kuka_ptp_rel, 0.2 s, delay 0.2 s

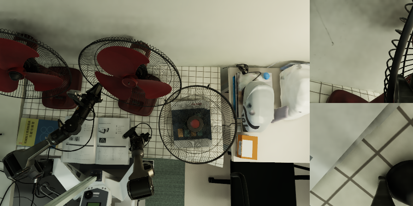R joints 15 82 -21 1 34 -30, 155 -258 12, 0 0 -100, 67 -74 0, 46. L joints -52 105 -91 -95 -29 52, 422 -79 331, 89 -40 -22, -20 -78 60, 9. Camera 210 -347 1213, 15 0 -99, 2 -100 0

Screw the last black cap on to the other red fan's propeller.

R: PTP_REL {A1 2.28, A2 -4.90, A3 -6.26, A4 -3.09, A5 8.32, A6 -2.73}
R: GRIP(0.2)
L: GRIP(11.9)
